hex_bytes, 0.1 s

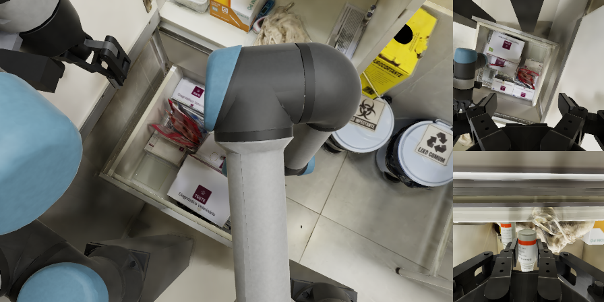R 140 721 388, 39 -1 92, -92 0 39, 22. L -194 417 211, 0 100 1, -98 0 18, 79. Camera 758, 0 97 23, 100 0 0

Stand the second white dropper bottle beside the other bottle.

8008047FB800800800FFF8008008008008008000FC
